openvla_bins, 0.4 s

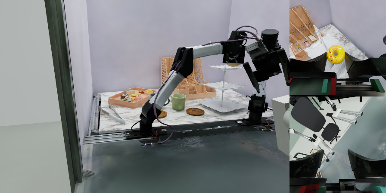R 450 -41 720, -39 58 -71, -73 28 63, 88. L 532 -207 1218, 41 -3 91, 91 12 -41, 60. Camera 478, 0 -95 -30

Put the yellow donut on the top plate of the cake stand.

128 128 128 128 128 128 255 128 128 128 128 128 128 138
